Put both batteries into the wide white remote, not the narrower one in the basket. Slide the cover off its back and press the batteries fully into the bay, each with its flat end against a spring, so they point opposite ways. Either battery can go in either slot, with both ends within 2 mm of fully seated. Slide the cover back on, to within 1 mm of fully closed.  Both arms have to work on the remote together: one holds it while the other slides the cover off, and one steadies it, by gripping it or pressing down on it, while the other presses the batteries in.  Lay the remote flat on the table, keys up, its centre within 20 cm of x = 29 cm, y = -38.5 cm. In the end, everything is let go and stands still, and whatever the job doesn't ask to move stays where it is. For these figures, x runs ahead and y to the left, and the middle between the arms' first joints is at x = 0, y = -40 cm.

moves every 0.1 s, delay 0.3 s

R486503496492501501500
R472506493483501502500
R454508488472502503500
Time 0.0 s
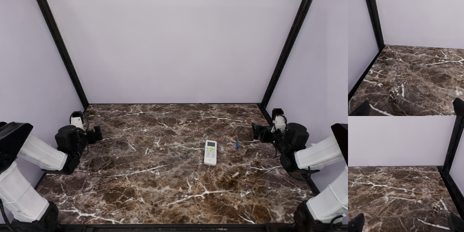C541 R602640391495519598600505504095 L400645394486523596599499514095

R446505487466505504500
R446512485459508504500
R449525478452511503500
R453534471448512501500
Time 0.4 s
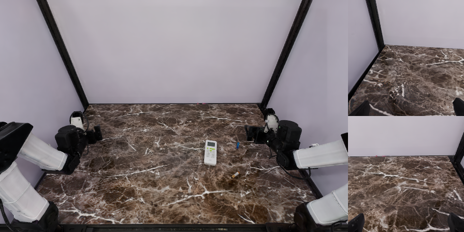C541 R587639388489535593599509508095 L400645394486523596599499514095

R455536468447512500500
R455537464447512499500
R454534462448511499500
R455534462452510499500
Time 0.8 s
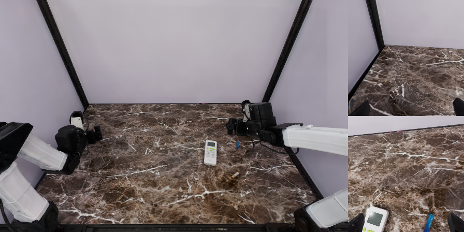C541 R565640386487568572599517502095 L400645394486523596599499514095

R455535462454509500500
R467530465462508500500
R477522470470506500500
R491510476481505500500
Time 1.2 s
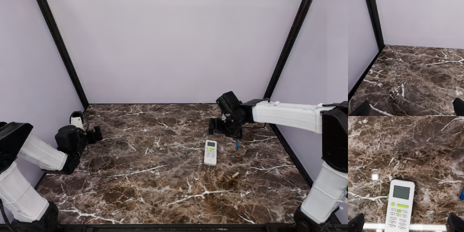C541 R547649380490593537598515489095 L400645394486523596599499514095

R497500484489503500500
R499496490495502500500
R499495494497501499500
R498494497
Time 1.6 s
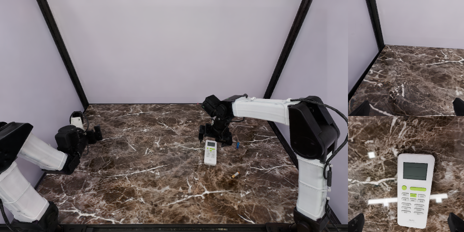C541 R542655374491598515597512480095 L400645394486523596599499514095

R499494497
R498495498
R500499498
R501501498
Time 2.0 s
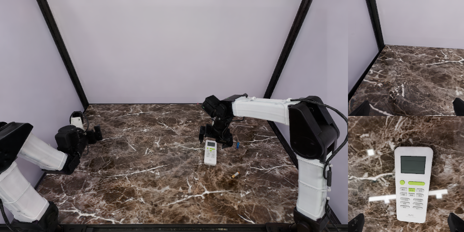C541 R541653374491599513597512479095 L400645394486523596599499514095

hold
hold
hold
hold
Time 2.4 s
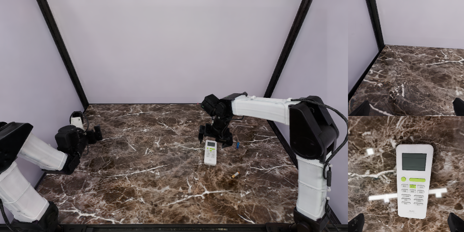C541 R541653373491599512597511479094 L400645394486523596599499514095

hold
R499515503498500499500
R498529505495501497500
R500540503492501495500
R501543500492501494500
R503531498494501496500
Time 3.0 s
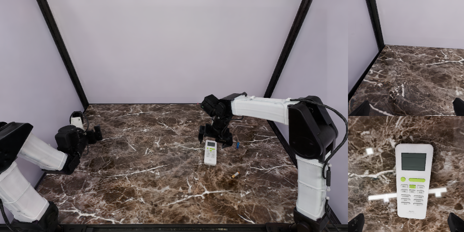C541 R541656373493599510597509479094 L400645394486523596599499514095

R502519499496501498500
R501510501
R501507501499500500500
R501504501
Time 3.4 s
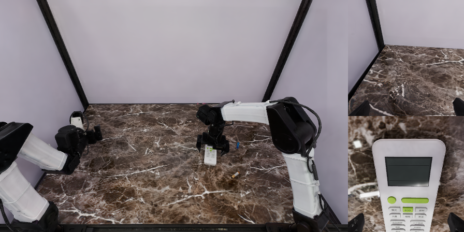C541 R542668372500600500598500478094 L400645394486523596599499514095

R501503501
R501502502
R500501502
R500501502
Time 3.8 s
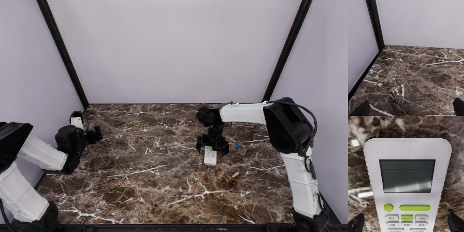C541 R542669372500600499598500478094 L400645394486523596599499514095

hold
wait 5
R500500500500500500460
R501500500500500500460
R500500500500500500460
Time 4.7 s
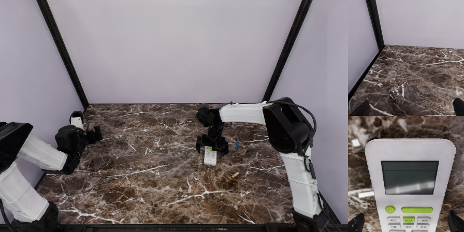C541 R542670372499600499598500478094 L400645394486523596599499514095

R500500500500500500486
R500500499500500499487
R500500500500500499488
R501500500500500500488
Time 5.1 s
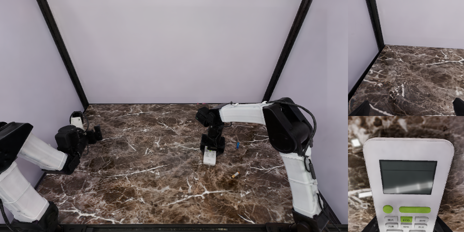C541 R542670372499600499598500478055 L400645394486523596599499514095

R500482500505490503490
R499465500510480506490
R492452498518465509490
R487441497525454513490
R479445498532446514490 L517497491502506489500
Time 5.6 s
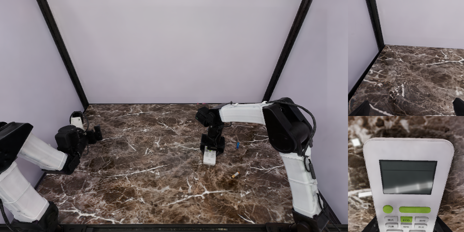C541 R542669372499600500599501483055 L400645394486523596599499514095

R473456498535442512490 L535494482504512479500
R468466498539441509490 L558488470504520465500
R465469500542441507490 L576477465506526454500
R464466502546443505490 L584471462503528447500
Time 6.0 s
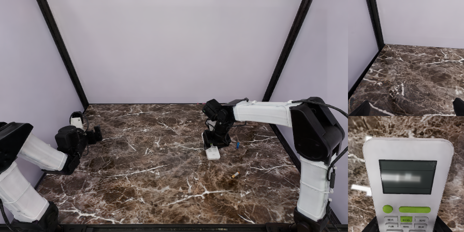C541 R541655370483597520596511527055 L402647391489525596599494513095

R463460504551444505490 L586475460497530444500
R462456505555447504490 L586477458491531444500
R462454504557449503490 L585480457485532445500
R461452504560452502490 L584481455479533448500
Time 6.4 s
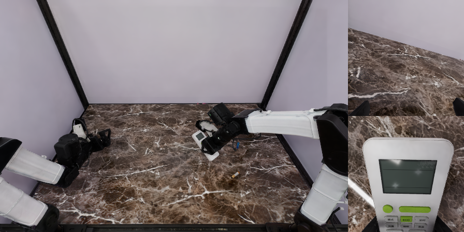C541 R536652368465587536568497574055 L426641380523520595588453489095

R461450503562454501490 L584479454476534450500
R462448502566458500490 L583476453472534452500
R463444500568461499490 L583472454469535454500
R465442499569465500490 L583470460467534459500
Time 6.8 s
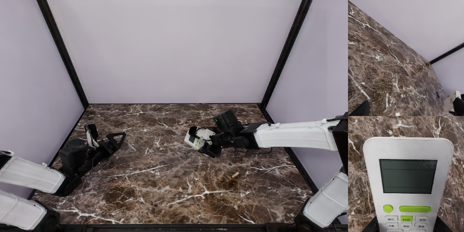C541 R529648368446568549528459587055 L451638366559516579550416480095

R466441497568469500490 L584466465467533463500
R472448497558476501490 L575467479475525471500
R478458496547483502490 L565472490483518479500
R486467495532489503490 L545477500491510486500
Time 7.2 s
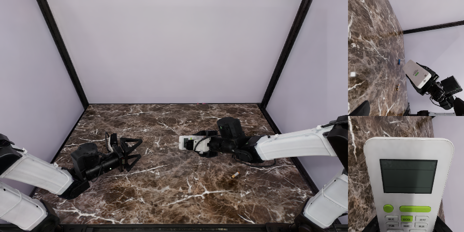C541 R521640370429542557497418557055 L475635352585512552512401503095

R492473495522493504490 L530480505497505491500
R496479494514495505490 L517481503501503493500
R497485493509496504490 L511482502503502494500
R498489493506497504490 L508484501503502495500
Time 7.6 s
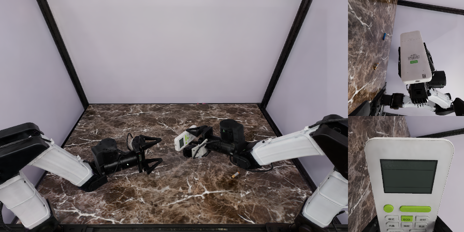C541 R516633371422525558489404527055 L491632350592507539500402519095

R498491493504498504490 L507484501503502495500
R498491494504498504490 L507483501504502495500
R498490496503499504490 L507483501504502496500
R499490498503499503490 L506485500504502496500
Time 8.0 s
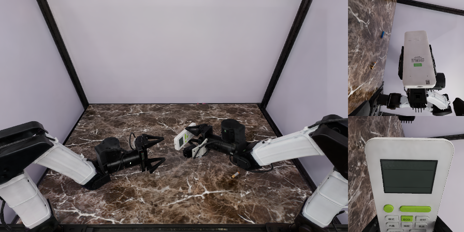C541 R516632371421522558489403522055 L492632350592507539499402521095

R500493500 L504490499503501497500
R500496500 L502495498
L501499498
hold
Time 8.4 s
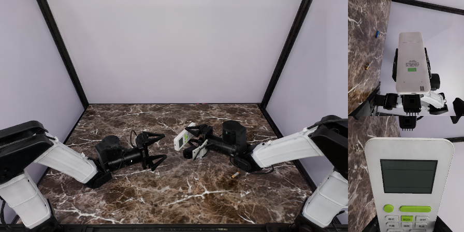C541 R515630370420518557492402519055 L493628351592502538495402518095

L500502500
L499502501
L500502501
hold
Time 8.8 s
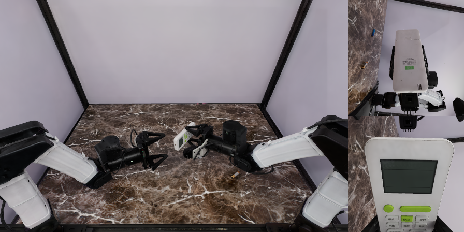C541 R515630370419517557492402518055 L494627350593501538494402517095

hold
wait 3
R501502500
hold
hold
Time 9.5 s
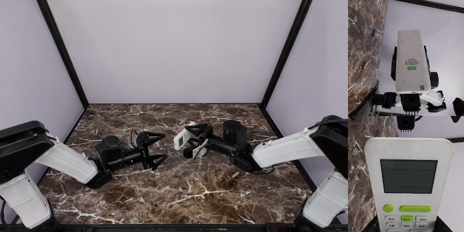C541 R515629370419517557492402518055 L494627350593501538494402517095

hold
hold
L511498505
L523495510
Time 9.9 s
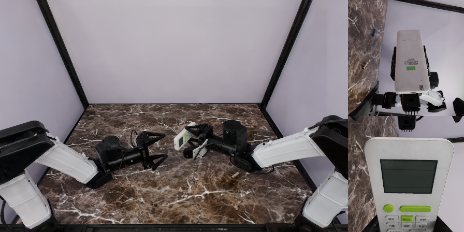C541 R515629369419517557492402518055 L494627350593501538494402517095

L531496514500500500493
L532501514499500501493
L522507511498499502495
L515509508498499503500
L507507505498499502500
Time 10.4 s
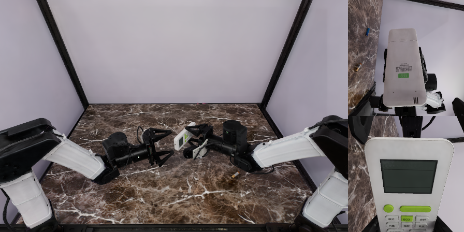C541 R515629369419517557492402518055 L502624353593498536492401515089

L503504503
L500504502
L499504501
L500504501
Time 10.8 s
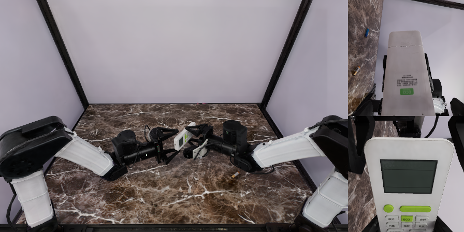C541 R515629369419517557492402518055 L506626355593500536493402516089

L500504501
L500504501
L500503501
L500502500
hold
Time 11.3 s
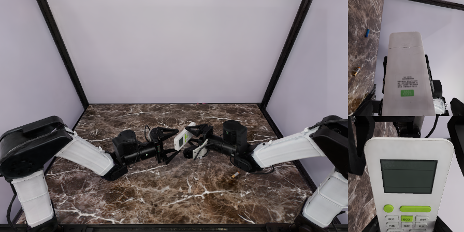C541 R515629369419517557492402518055 L506626355593500537494402516089

hold
hold
hold
L500499500500500500460
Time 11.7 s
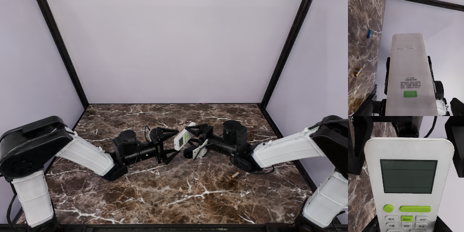C541 R515629369419517557492402518055 L506627355593501537495402517089

L500500500500500500460
L500500500500500500467
L500499500500500500488
L500499500500500500489
L500499500500500500489
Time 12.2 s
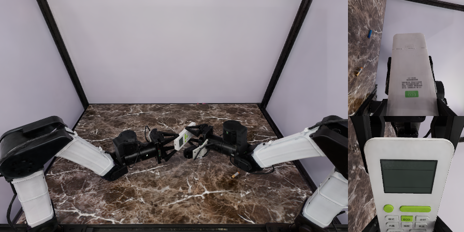C541 R515629369419517557492402518055 L506627355593502537495402517054

R500500500500500500526
R501500500500500500526
R508499494498501500529
R516498489496501501509 L500496500
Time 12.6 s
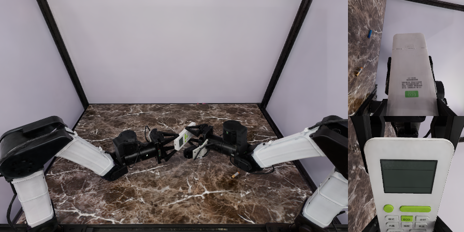C541 R515629369419517557492402518058 L506627355593502537495402517054

R526499479490502503506 L496500498510502508490
R532501473485504504500 L492505497518504517490
R528512468473506507500 L487511495530510529490
R522523465464509509500 L482512492539515537490
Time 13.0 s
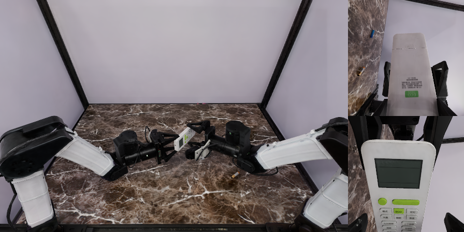C541 R518627366419516557494402518087 L506628355593504537497402518054

R509535466456510511500 L478516491544522540490
R502546466451512511500 L478522490546528542490
R498549469449513511500 L478529487545535541490
R498547472449515511500 L476534484544541540490
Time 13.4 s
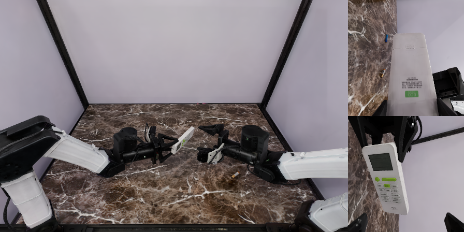C541 R526626355420519557506408539087 L502633354592522532526404489054

R498543473449516512500 L473535480542547535490
R498541472450516512500 L471533477541553530490
R497541471450516512500 L470533475539558521490
R497542470450516511500 L469536474537562515490
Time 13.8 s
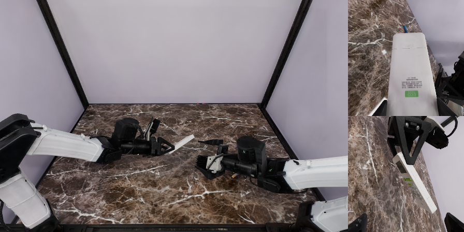C541 R523636344421534551519434573087 L496641354587547518548433443054

R491547475453516508500 L470546473535565506490
R487553480455515504500 L471552471533568498490
R484551490466512499500 L477550473528563491490
R482538499476510498500 L483546475524558485490
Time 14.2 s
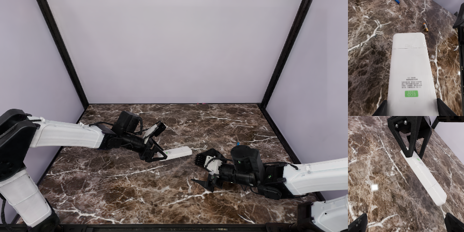C541 R520644334421544543535474590087 L488650353579561498522469408054

R479518506487507500500 L489533478518546484490
R478507508493504501500 L493521479511534484490
R483504506496503500500 L495504481505522487490
R486504505497502500500 L497494485500513490490
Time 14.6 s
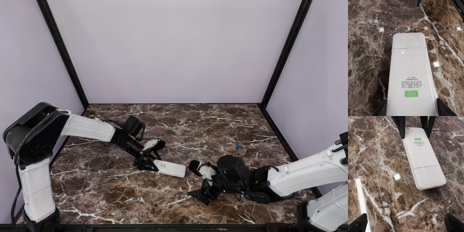C541 R518659331428559536543498590087 L483666351573564475474492404054

R489502503 L497492488496507493490
R491502503 L497493489493504494490
R492501502 L497494489492502495490
R492501502 L497494489491502496490
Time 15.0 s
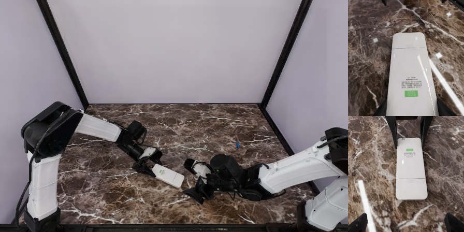C541 R515660332428560536545501589087 L482668350572562469457505410054

R492501502 L497495490492501496490
R492501502 L498496492493501497490
R494500502 L499497494495500498490
R497500501 L500498496497500499490
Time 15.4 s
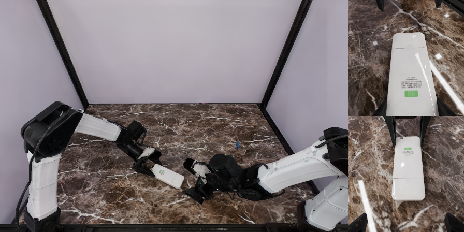C541 R515660332428560535545501589087 L482668349573559466456503410054

L500500498
hold
hold
hold
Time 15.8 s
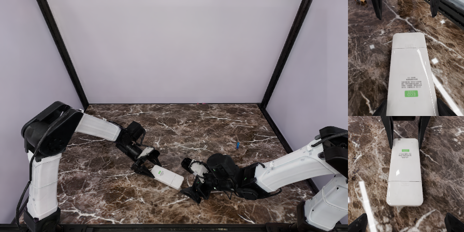C541 R513660332428560535545502589087 L482667347574556463455500410054

hold
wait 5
R490511504499499497490 L500507500
R480521508498499495490 L500512500502500500490
R476525509497499495493 L500514500
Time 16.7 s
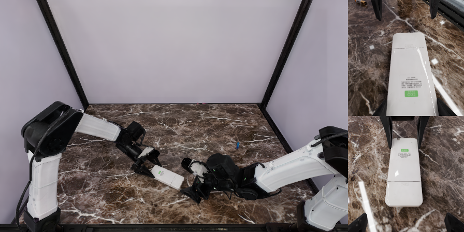C541 R513660332429560536546502589087 L482667347575556463456500410054

R479524507497499495500 L501514500
R487514503498499498500 L502508502503500499490
R490507502 L502504503503500499490
R495503500 L501502503
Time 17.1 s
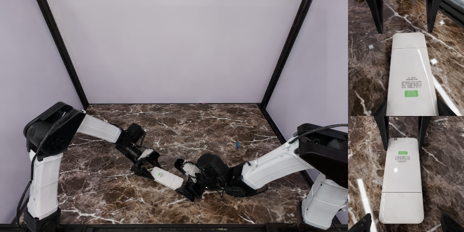C541 R507667335432565534546502589078 L481670347574556463456499410054

R497501499 L501501502
R497499499 L501501501
R498499499
R498499499
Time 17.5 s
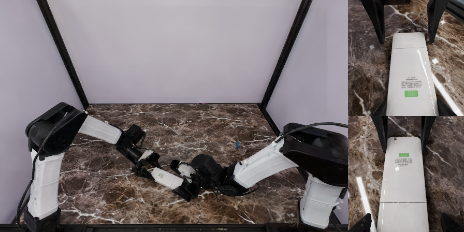C541 R505669336433566533546501589078 L482670347575555464456501410054

R498499499
R498499499
R498498499
R498498499
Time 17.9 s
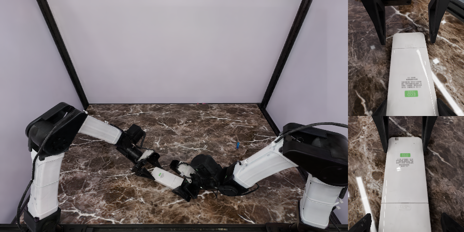C541 R505670336433566533546501589078 L482670347575555464456502410054

R498498499
hold
hold
hold
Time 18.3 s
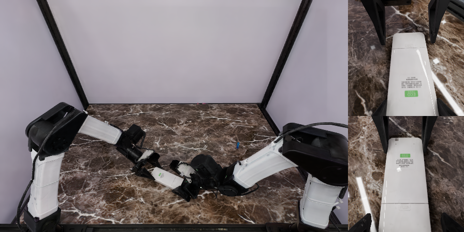C541 R505669336433566533546502589078 L482671347575555464456502410054

hold
hold
hold
hold
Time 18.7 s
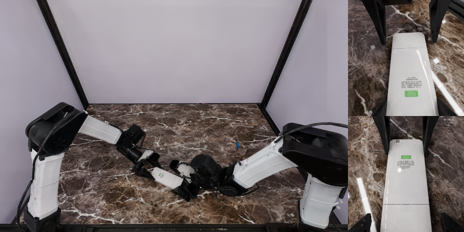C541 R505669336432566533545502589078 L482671347575556464456502410054

R501500500500500499464
R501500500500500499464
R501500500500500499476
R501500500500500499489
R501500500500500499489
